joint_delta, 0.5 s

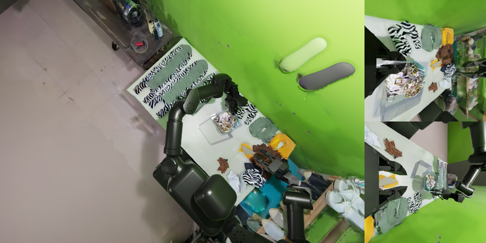R joints -89 -73 88 -116 -60 21 51, 414 -121 219, 2 82 -58, 100 -3 0, 36. L joints 74 140 53 -68 62 -8 -71, 511 158 133, -21 -63 -74, -97 23 8, 3. Camera 134 285 1318, 6 7 -100, 72 -69 0

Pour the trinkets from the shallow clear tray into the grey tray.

R500500500500500500500501 L503508503511498498498497
